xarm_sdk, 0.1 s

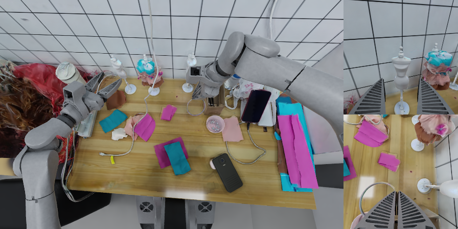R 464 -96 136, 7 26 -96, 100 -5 6, 3. L 524 268 206, 87 -35 -34, -37 -93 0, 79. Base. Camera 141 -9 788, 34 2 -94, 0 -100 -3
right.set_servo_cartesian([463.5, -95.6, 135.9, 176.2, -15.2, 88.3])
right.set_gripper_position(22)
left.set_servo_cartesian([523.8, 268.3, 205.6, -179.9, -70.1, -22.0])
left.set_gripper_position(556)
base.move(0.0, 0.0, 0.0)

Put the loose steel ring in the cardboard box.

right.set_servo_cartesian([490.1, -133.8, 153.8, 173.8, -7.0, 88.4])
right.set_gripper_position(4)
left.set_servo_cartesian([523.8, 268.3, 205.6, -179.5, -70.1, -22.4])
left.set_gripper_position(570)
base.move(-0.2, 0.0, 0.0)
